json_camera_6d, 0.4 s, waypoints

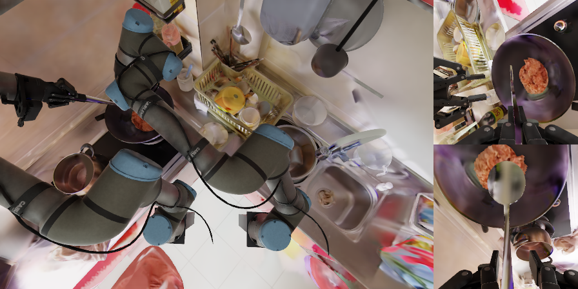R -363 -191 786, -48 47 74, 42 86 -27, 42. L -475 -163 729, 55 0 84, -73 49 48, 6. Camera 1095, 0 -29 -96
{"right": {"position": [-0.363, -0.191, 0.786], "rotation": [0.768, -0.182, 0.614, 0.423, 0.864, -0.274], "gripper": 0.042}, "left": {"position": [-0.475, -0.163, 0.729], "rotation": [0.412, 0.872, -0.266, -0.728, 0.490, 0.479], "gripper": 0.006}}

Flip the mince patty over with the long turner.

{"right": {"position": [-0.323, -0.173, 0.774], "rotation": [0.768, -0.183, 0.614, 0.422, 0.865, -0.270], "gripper": 0.042}, "left": {"position": [-0.516, -0.146, 0.739], "rotation": [0.412, 0.873, -0.262, -0.738, 0.489, 0.465], "gripper": 0.000}}
